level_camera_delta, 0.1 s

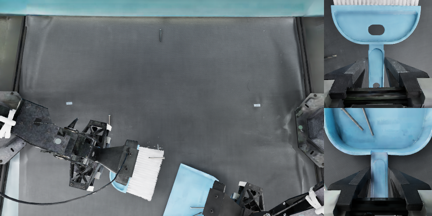R 160 785 -44, -24 97 7, 34 2 94, 23. L -157 730 82, 12 99 -3, -24 0 -97, 24. Camera 815, -1 96 28, 100 1 0

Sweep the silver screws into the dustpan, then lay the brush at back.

R503506503501499500511 L469502538500486508476
